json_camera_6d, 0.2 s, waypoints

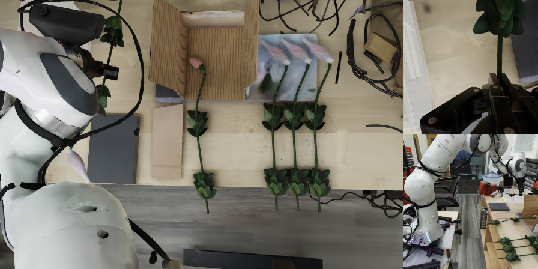R -217 -149 770, 20 -15 97, 96 24 -16, 7. Camera 865, -15 -12 -98
{"arm": {"position": [-0.217, -0.149, 0.770], "rotation": [0.212, -0.959, -0.188, 0.957, 0.243, -0.156], "gripper": 0.007}}

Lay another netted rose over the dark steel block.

{"arm": {"position": [-0.231, -0.179, 0.851], "rotation": [0.141, -0.989, -0.033, 0.985, 0.144, -0.099], "gripper": 0.006}}
